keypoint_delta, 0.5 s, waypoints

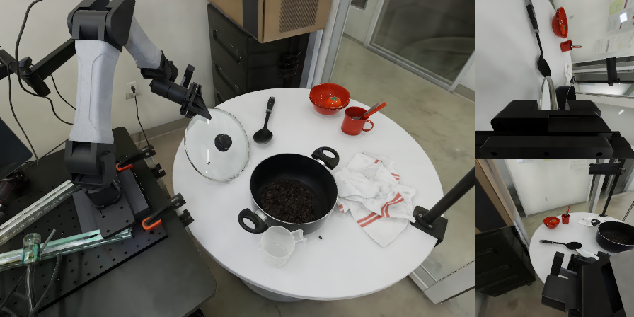R -117 537 664, 88 46 -10, 43 -87 -25, 12. Camera 697, -2 74 67, 100 3 0

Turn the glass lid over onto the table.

R487520502492507496484530502
